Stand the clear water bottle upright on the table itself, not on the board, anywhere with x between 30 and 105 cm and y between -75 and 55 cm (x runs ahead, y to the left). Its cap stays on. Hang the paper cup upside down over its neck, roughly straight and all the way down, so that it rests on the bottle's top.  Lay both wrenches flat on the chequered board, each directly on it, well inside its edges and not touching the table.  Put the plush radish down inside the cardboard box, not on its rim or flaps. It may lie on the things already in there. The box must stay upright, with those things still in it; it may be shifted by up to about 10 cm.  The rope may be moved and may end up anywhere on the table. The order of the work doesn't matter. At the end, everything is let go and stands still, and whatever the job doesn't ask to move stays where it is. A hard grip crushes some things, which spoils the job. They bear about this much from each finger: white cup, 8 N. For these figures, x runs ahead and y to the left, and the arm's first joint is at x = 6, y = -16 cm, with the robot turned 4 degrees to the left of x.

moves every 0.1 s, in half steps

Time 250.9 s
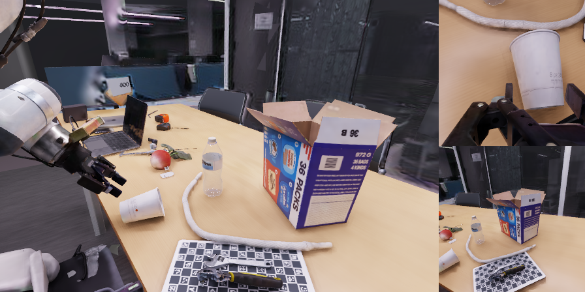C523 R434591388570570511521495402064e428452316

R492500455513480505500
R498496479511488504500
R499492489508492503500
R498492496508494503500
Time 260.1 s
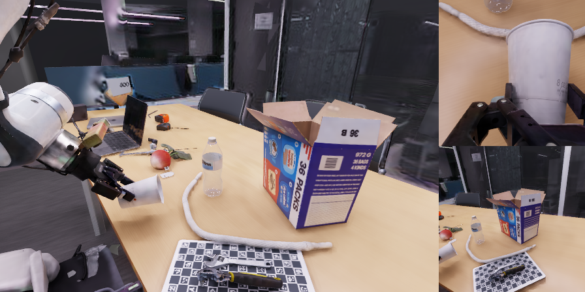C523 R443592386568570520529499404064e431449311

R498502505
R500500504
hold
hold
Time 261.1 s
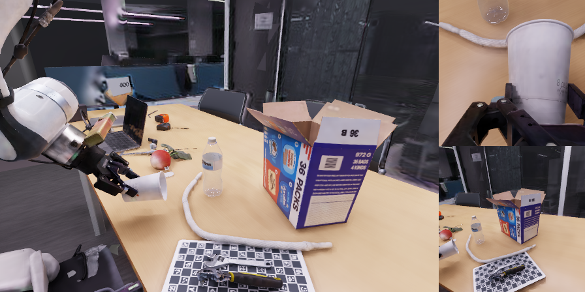C523 R446588390569570519514514402064e433448310

R570410535583580520500
R573408536590586521500
R572408534593588522500
R569412533593588522500
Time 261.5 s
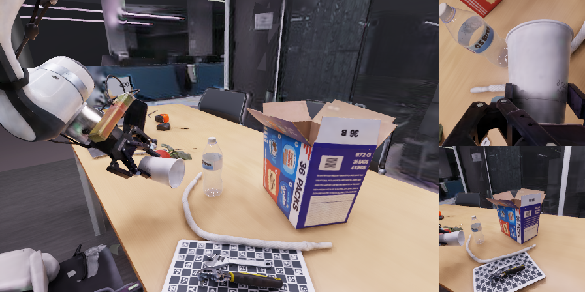C523 R458576397571568519471553420064e435445305

R568414534595586523500
R568414534595586523500
R568416536597586522500
R568414536597586522500
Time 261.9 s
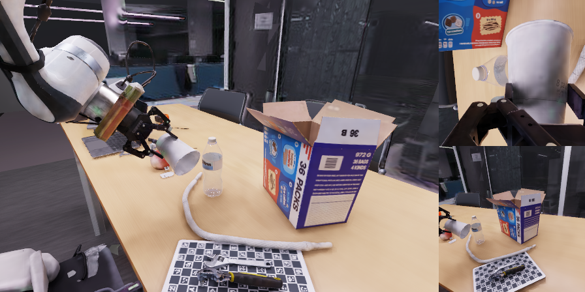C523 R469564403573566519439575473064e437443301

R568416536597584522500
R568416536597584522500
R568416536597582522500
R567416537597582522500
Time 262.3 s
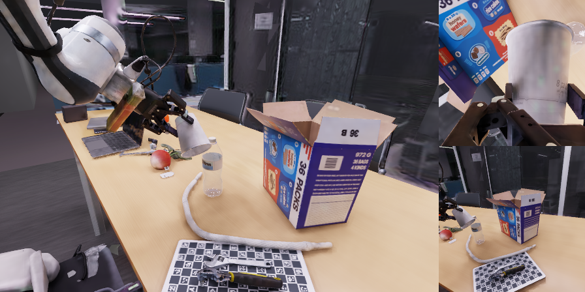C523 R480552410574564520434565537064e439442299

R567418537597582522500
R567420537598580523500
R561440535595576521500
R559460534590572521500
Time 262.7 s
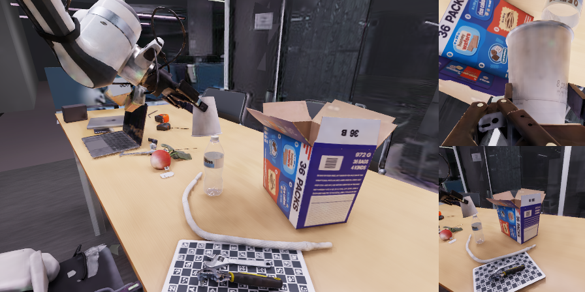C523 R490541415576562521454528584064e440442298

R540516523563550516500
R521566516538530510500
R506604513520512504500
R501620515512504501500
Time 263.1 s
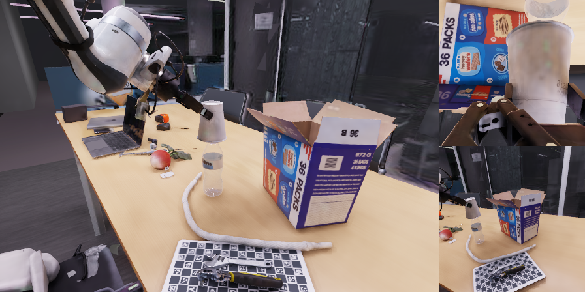C523 R494548416576562519469509595064e442444303

R500618513507498501500
R500610513505498502500
R500586513504496500500
R501566515504496500500
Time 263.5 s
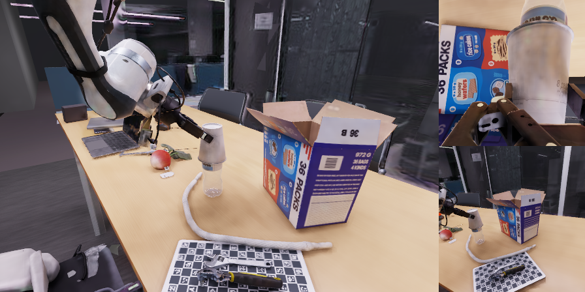C523 R494564416576562518471508595064e443449312

R501544515504496500500
R501532515504496500500
R500520513504494500500
R498514514504494500500
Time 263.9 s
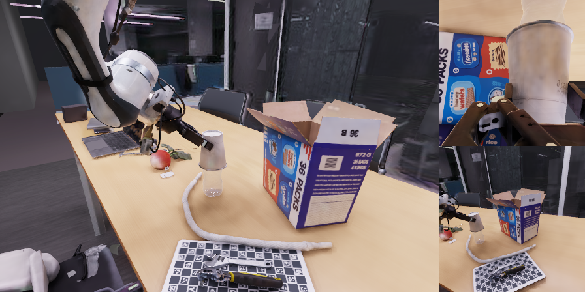C523 R494569416577562518471508595064e444451315

R499512512504494500500
R498510510504496500500
R498508510504496500500
R498506510504496500500
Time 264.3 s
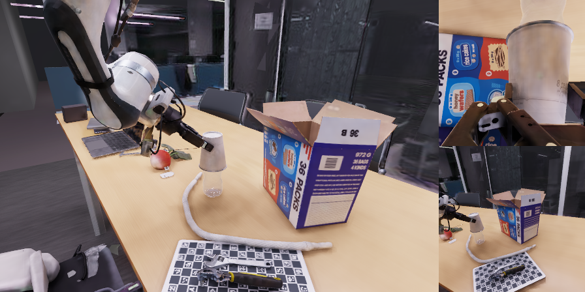C523 R494570416577562518471508595064e444452316

R498504510504494500500
R498504510504494500500
R499504507
R497502504
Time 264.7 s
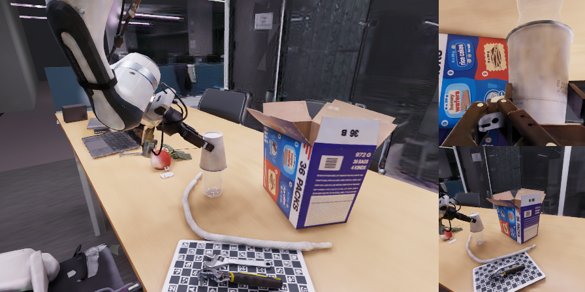C523 R495571418576561521469506595064e444452316

R496500500
R496500500
hold
hold
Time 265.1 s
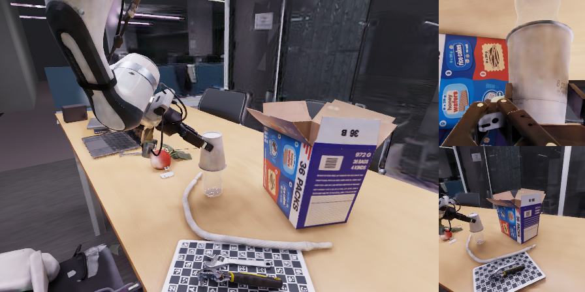C523 R494571418576561522468506595064e444452316

R500500496
R500500496
R500500496
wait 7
R500496500500500500524
R500496500500500500524
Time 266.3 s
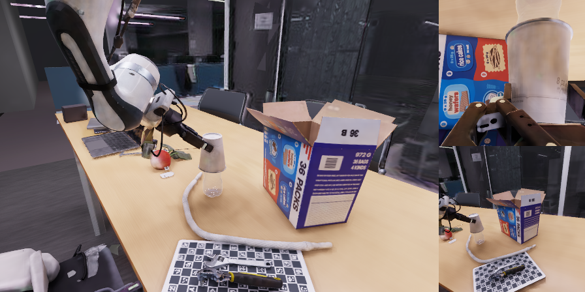C523 R494571418576561521468506595071e444452316

R500496500500500500521
R500496500500500500512
hold
hold
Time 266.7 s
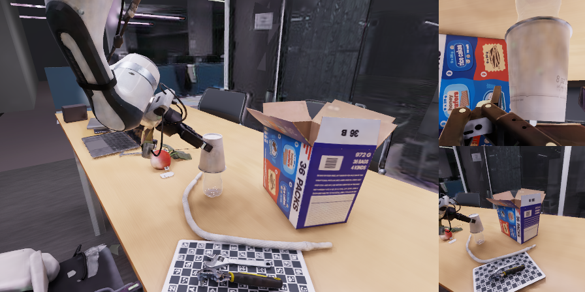C523 R494571418576561522468506595088e444452316

hold
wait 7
R478482491
R455464486
R430442479
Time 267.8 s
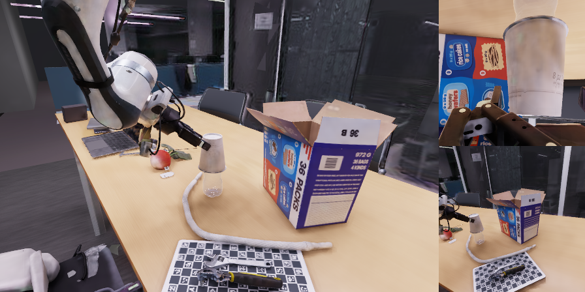C523 R491569418576561523468505594088e443451314

R412428470
R422434467
R438446468
R467468474
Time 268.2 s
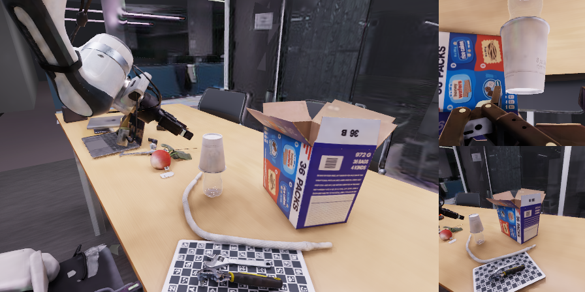C523 R480560416576561524467504594088e439446307

R488486479496504500500
R497496486494504501500
R499500489494504501500
R500500491495504498500
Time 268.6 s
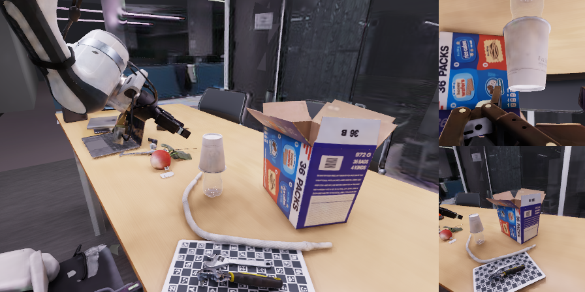C523 R479559414576561523467504594088e439445305

R501500493495504498500
R498498496
hold
R497498504
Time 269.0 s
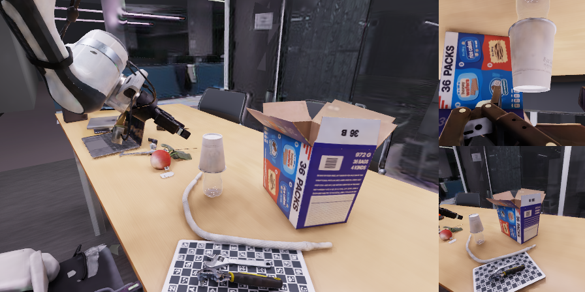C523 R479559413576561521469506595088e439445305

R498498505
R501498506
R501498506
R500500504
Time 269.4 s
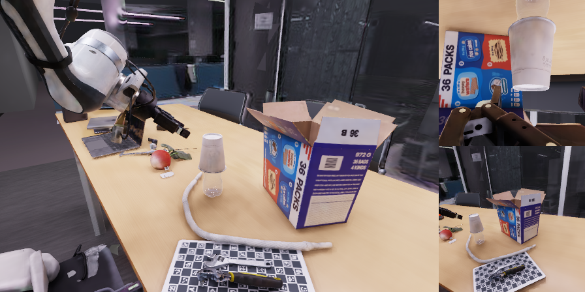C523 R479558413576561521469506595088e438445306

hold
hold
hold
hold
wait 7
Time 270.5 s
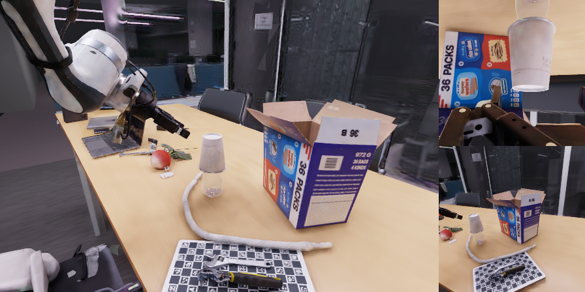C523 R479559413576561521469506595088e438446306

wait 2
R481502516496496506500
R459506531490492512500
R432524566481484520500
R416544597475478530500
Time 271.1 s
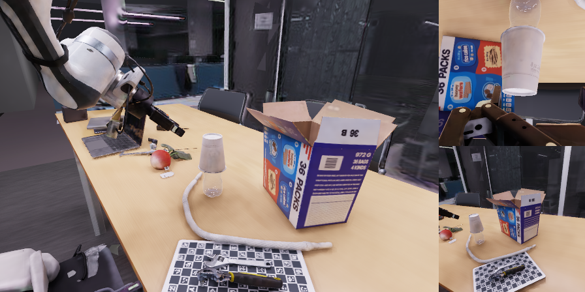C523 R472559417572567520465510593088e438447309

R407560621471474536500
R407572634467470538500
R407576643470468539500
R409576647471468541500
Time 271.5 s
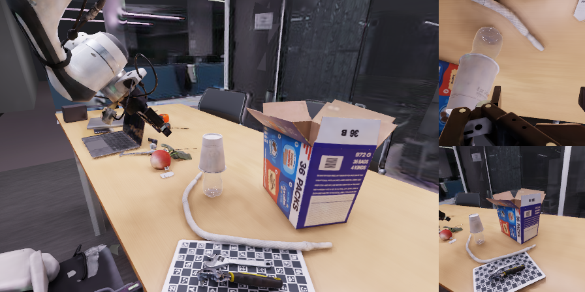C523 R457568433556582516450517585088e438455320

R410574648476466543500
R411572650479466544500
R418566642484466541500
R423562635488468539500
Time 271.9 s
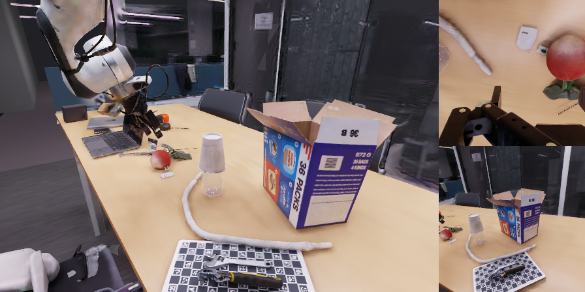C523 R442577452534593514433514573088e441469334

R451556604493478530500
R471550578494486521500
R492534548497492512500
R499518530499496507500
